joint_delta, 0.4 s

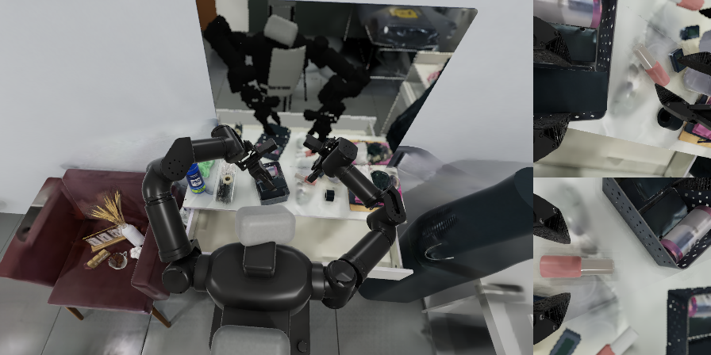R joints 101 -136 -116 -98 -9 70 79, 539 -190 59, 12 32 -94, 94 -35 0, 64. L joints 43 161 41 -95 118 32 -31, 451 -20 91, -4 -55 -83, -91 -32 25, 58. Camera -194 -28 1129, 55 3 -84, 7 -100 1

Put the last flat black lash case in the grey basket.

R500500500500500500500499 L568496499495469467534487
